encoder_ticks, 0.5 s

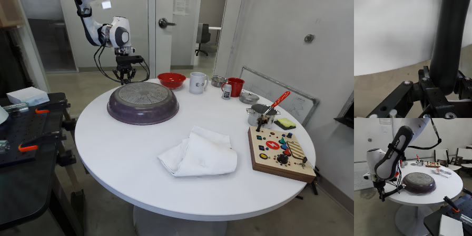R joints 23 51 16 -101 -25 148 -39, 487 411 -13, 0 0 -100, -100 -9 0, 30. Camera 321 -599 368, 39 76 -52, 90 -42 6
2314,2630,2235,894,1761,3736,1602,30

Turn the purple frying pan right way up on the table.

2293,2558,2263,860,1779,3694,1593,13
